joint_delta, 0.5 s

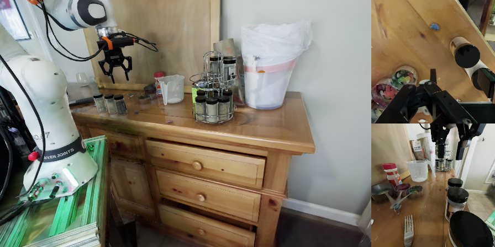R joints 33 -29 24 -153 13 127 -51, 211 318 158, 0 2 -100, -99 -14 0, 58. Camera 227 -597 354, 26 85 -46, 94 -33 -9

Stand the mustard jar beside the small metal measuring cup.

R371674392761424399428499
